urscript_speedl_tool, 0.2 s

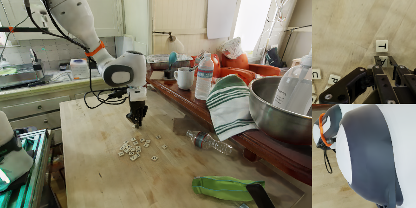R -84 457 652, 0 100 0, 57 0 82, 17. Camera 478, 0 46 89, 100 -1 0

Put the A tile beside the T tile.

speedl(in_tool([-0.001, 0.001, 0.013, 0.02, -0.03, 0.00]), a=5)
rq_move(159)
